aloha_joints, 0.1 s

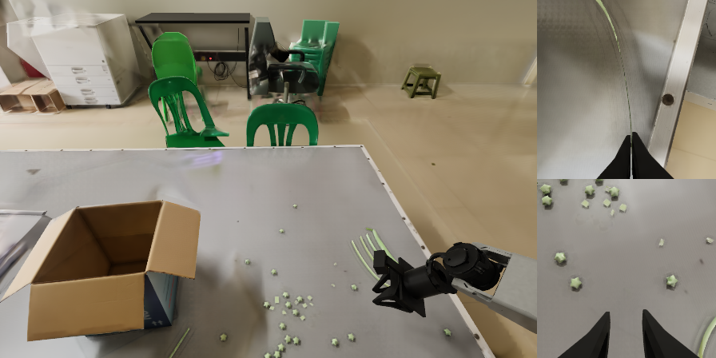R joints -35 -70 58 116 -35 -38 36, 470 -202 96, 17 53 -83, 95 -32 0, 26. L joints 32 101 -80 -123 35 8 27, 283 377 43, 16 -48 -87, -95 -32 1, 2. Torso joints -555. Base. Camera 157 57 693, 78 0 -63, 0 -100 1
[0.562, 1.764, -1.396, -2.152, 0.611, 0.138, 0.477, 0.02, -0.607, -1.222, 1.009, 2.021, -0.617, -0.661, 0.631, 0.28, -0.555, 0.000, 0.000, 0.000]

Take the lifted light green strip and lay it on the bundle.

[0.571, 1.751, -1.379, -2.198, 0.605, 0.194, 0.477, 0.00, -0.625, -1.215, 1.010, 2.037, -0.593, -0.668, 0.663, 0.29, -0.555, 0.000, 0.000, 0.000]
